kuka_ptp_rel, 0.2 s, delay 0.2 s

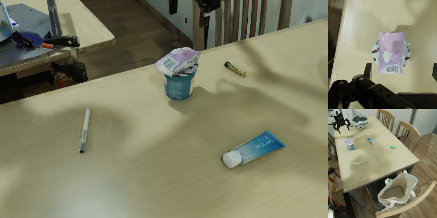R joints 37 17 9 -122 -4 138 127, 401 407 199, 0 -1 -100, 97 22 0, 88. Camera 956 9 520, -65 39 -66, 52 86 0

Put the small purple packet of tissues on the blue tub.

PTP_REL {A1 -0.47, A2 0.03, A3 0.44, A4 -0.07, A5 -0.17, A6 0.03, A7 0.04}
